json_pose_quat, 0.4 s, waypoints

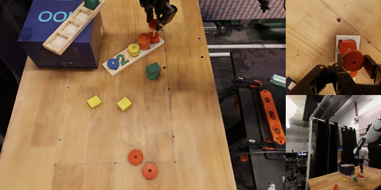R 537 -154 86, -1 0 -100, -71 71 1, 36. Camera 530 328 552, 4 -45 -89, -100 -9 0
{"arm": {"position": [0.537, -0.154, 0.086], "rotation": [0.005, 0.382, -0.924, -0.003], "gripper": 0.036}}

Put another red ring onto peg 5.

{"arm": {"position": [0.536, -0.153, 0.079], "rotation": [0.003, 0.382, -0.924, -0.002], "gripper": 0.001}}
